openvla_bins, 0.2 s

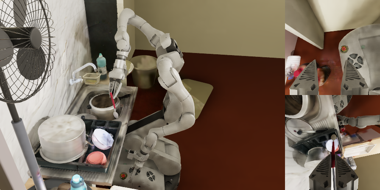R -192 8 1608, -21 97 -11, 90 15 -41, 13. L -81 594 1858, -37 82 44, 16 -41 90, 119. Base. Camera 1206, 0 -83 -56

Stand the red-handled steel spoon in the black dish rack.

130 133 125 128 118 130 0 128 128 128 128 128 128 252 128 128 128
